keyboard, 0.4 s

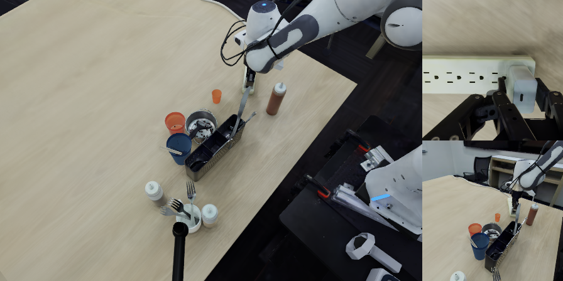R 157 867 706, 0 100 0, -14 0 -99, 36. Camera 921, 0 89 45, 100 0 0

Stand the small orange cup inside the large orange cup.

> a2 r33 s1 q2
